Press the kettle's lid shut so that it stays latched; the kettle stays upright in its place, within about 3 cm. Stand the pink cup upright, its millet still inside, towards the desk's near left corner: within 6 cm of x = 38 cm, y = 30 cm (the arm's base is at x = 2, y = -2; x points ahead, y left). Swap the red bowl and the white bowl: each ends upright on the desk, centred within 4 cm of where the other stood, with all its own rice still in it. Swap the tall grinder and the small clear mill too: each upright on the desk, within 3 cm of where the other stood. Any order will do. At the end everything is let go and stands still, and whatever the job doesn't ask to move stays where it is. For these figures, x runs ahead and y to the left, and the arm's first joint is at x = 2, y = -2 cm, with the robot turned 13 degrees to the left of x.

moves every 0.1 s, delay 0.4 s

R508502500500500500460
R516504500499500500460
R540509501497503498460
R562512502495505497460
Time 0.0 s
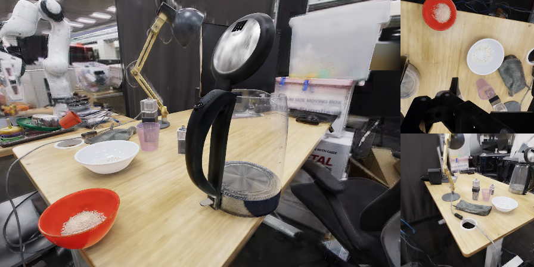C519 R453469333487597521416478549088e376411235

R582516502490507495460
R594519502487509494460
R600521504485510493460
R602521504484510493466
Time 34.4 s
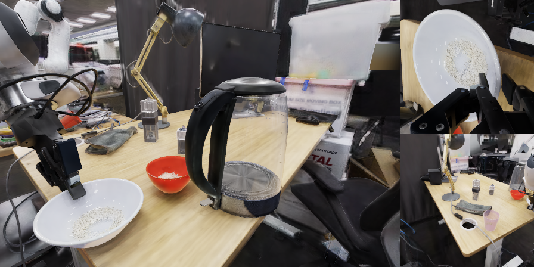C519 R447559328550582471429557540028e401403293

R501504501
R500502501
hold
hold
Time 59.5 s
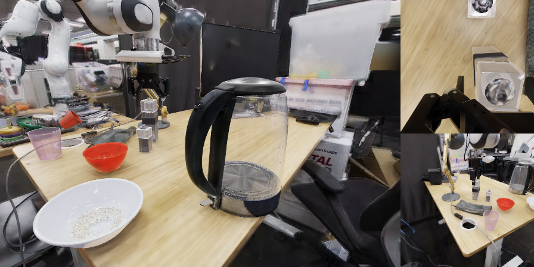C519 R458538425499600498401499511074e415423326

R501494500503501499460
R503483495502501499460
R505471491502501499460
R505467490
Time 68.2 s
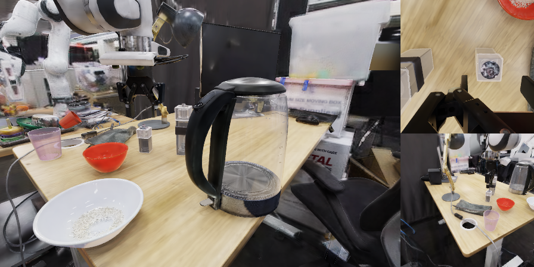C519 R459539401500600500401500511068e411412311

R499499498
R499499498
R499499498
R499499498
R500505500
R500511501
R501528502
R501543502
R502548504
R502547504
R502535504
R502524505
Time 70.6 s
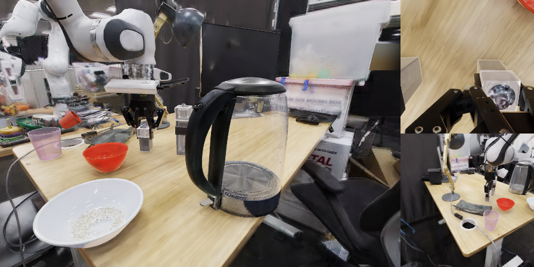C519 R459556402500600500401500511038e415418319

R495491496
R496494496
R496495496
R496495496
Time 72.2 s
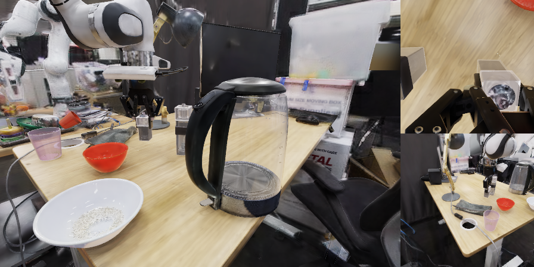C519 R458548404500600499401500512038e413416317

R501500507
R501500514
R501501533
R502504552
R502514561
R503526565
R505535549
R506539534
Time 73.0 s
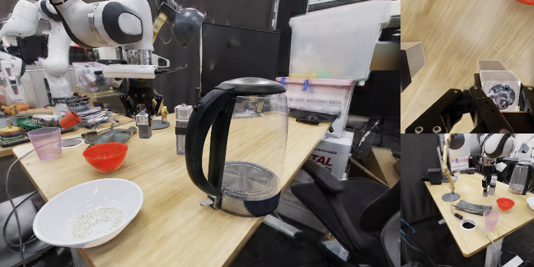C519 R458546407501600500401501511038e413417318

R507533520
R506525513
R505516511500500501528
R505510509501500501528
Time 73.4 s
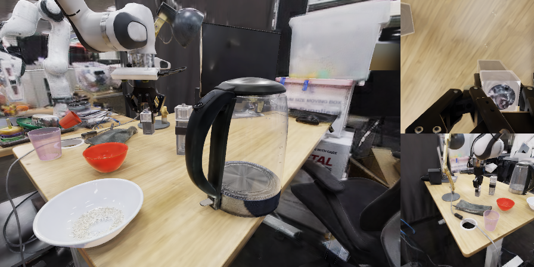C519 R457550421501600501401501511038e414423326

R504508509501500501528
R504508508501500501520
R504508507501500501511
R504509507
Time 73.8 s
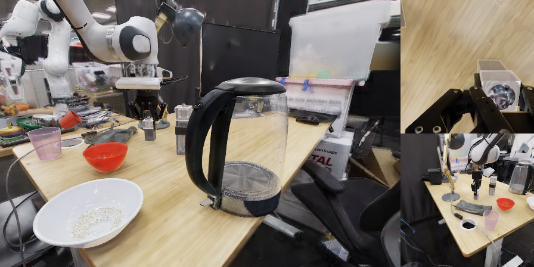C519 R457556423501600499401501511041e416428331

R503508506
R502507505
R501504504
R500501503
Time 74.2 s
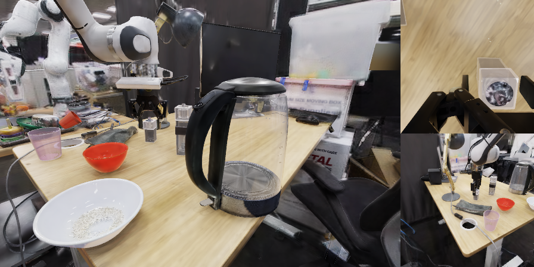C519 R458556424501600500401501511066e416429331

R499499502
R499498501
R498499500
R499499499
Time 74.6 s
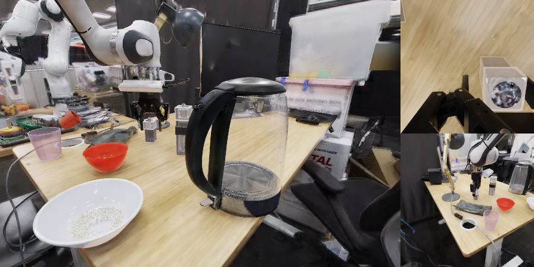C519 R459558425500600500401500512066e417431332

hold
hold
R499499498
R499499498
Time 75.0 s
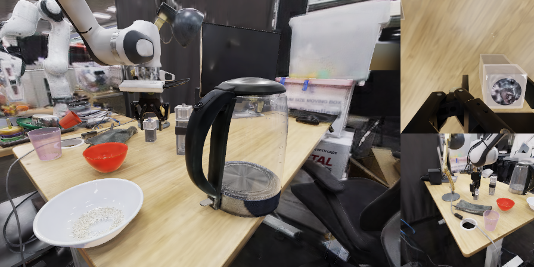C519 R459558426500600500401500511066e418431332

R499499498
R499492498
R499484498
R499468498
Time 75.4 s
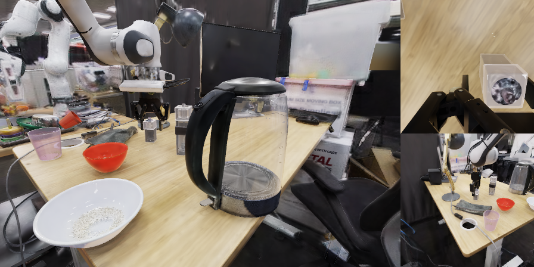C519 R459558426500600500401500511066e418431332

R498453497
R494442489
R491437481
R487438473
R484442466497501502500
R485456468497501502523
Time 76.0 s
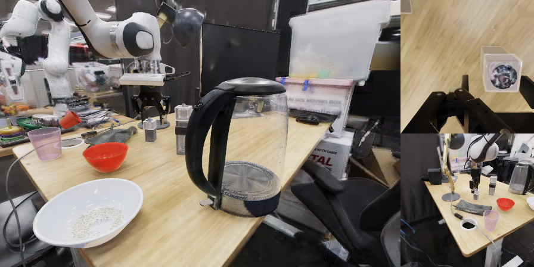C519 R460550427501600502401501511066e417428330

R486468471498501502523
R489482478498501502520
R492492484498501502510
R494497488497501502500
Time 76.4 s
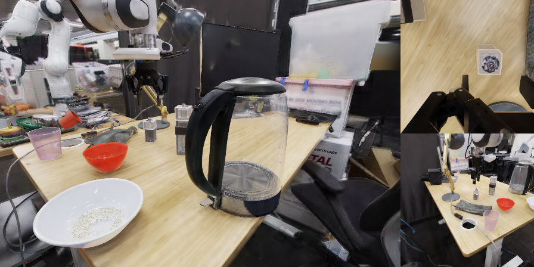C519 R458535424501600502401501511066e413420323

R495499491497501502500
R496499492
R496498493
R497497494
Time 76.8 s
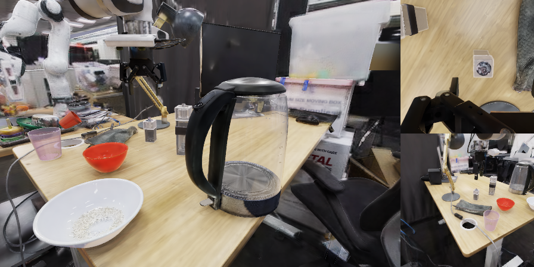C519 R456527419501600502401501511089e411415317

R498497496
R499497498
hold
hold
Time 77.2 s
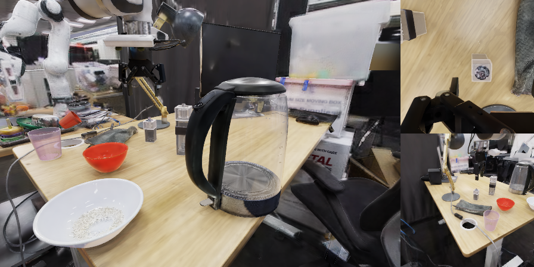C519 R455527418500600501401500511089e410415317

hold
hold
hold
hold
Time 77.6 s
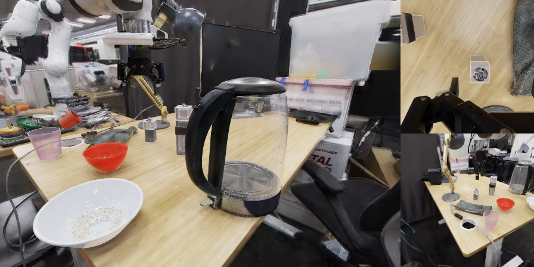C519 R455526417499600500401500512089e410414316

hold
hold
hold
hold
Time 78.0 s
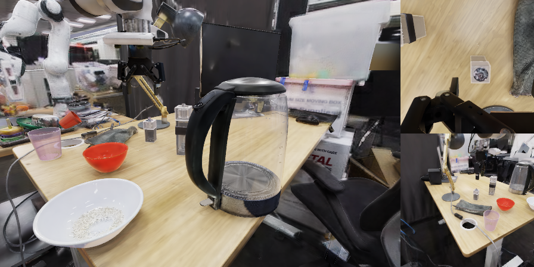C519 R455526417500600500401500512089e410414316

hold
hold
hold
hold
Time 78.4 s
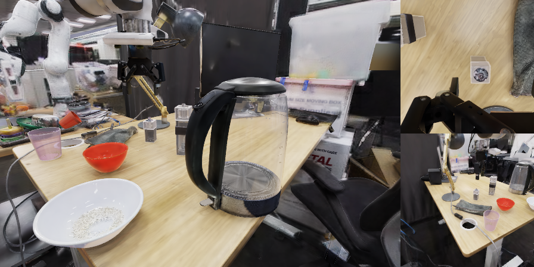C519 R455526417499600500401500512089e410414316

hold
hold
hold
hold
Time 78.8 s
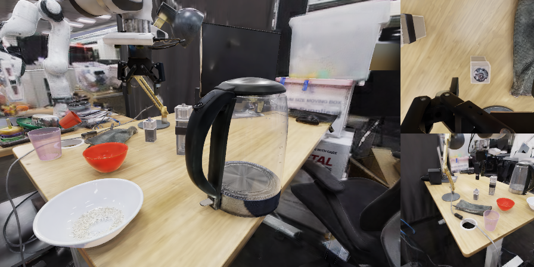C519 R455526417499600500401500512089e410414316

done
